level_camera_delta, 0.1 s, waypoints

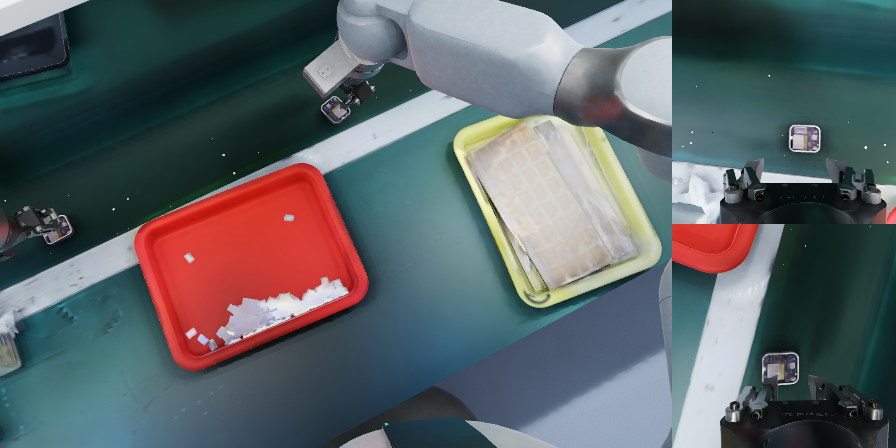R 0 902 484, -16 97 17, -66 -23 71, 33. L -445 858 227, -13 97 19, 84 0 54, 69. Camera 938, 0 96 28, 100 0 0

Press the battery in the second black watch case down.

R498498497500499501499 L501500499500500500501
